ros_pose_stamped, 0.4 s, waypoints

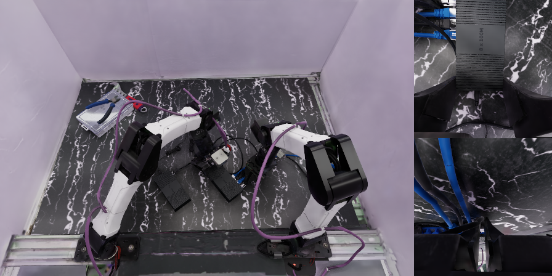R 221 -171 17, -16 14 -98, -77 -64 3, 6. L 266 -43 24, -58 -43 -70, -61 79 2, 65. Camera -117 -14 843, 53 -1 -84, -2 -100 0
right_pose: {position: {x: 0.2212, y: -0.1711, z: 0.0166}, orientation: {x: -0.899, y: 0.425, z: 0.103, w: 0.031}}
right_gripper: {position: 0.0057}
left_pose: {position: {x: 0.2658, y: -0.0430, z: 0.0242}, orientation: {x: 0.302, y: -0.870, z: 0.117, w: 0.372}}
left_gripper: {position: 0.0655}

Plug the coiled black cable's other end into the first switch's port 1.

right_pose: {position: {x: 0.2328, y: -0.1865, z: 0.0182}, orientation: {x: -0.898, y: 0.433, z: 0.071, w: 0.014}}
right_gripper: {position: 0.0000}
left_pose: {position: {x: 0.2697, y: -0.0335, z: -0.0042}, orientation: {x: 0.314, y: -0.874, z: 0.096, w: 0.358}}
left_gripper: {position: 0.0399}
